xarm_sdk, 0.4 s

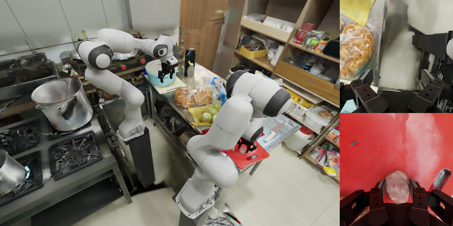R 435 -343 32, 1 0 -100, 10 -100 0, 41. L 330 335 314, -1 0 -100, -100 0 1, 85. Camera -389 -502 976, 49 55 -67, 74 -67 0
right.set_servo_cartesian([434.6, -343.0, 31.8, 179.9, -0.3, 5.5])
right.set_gripper_position(407)
left.set_servo_cartesian([330.0, 335.2, 313.7, 179.4, -0.3, -90.0])
left.set_gripper_position(849)

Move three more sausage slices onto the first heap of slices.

right.set_servo_cartesian([435.4, -306.7, 81.2, 179.9, 0.1, 14.5])
right.set_gripper_position(408)
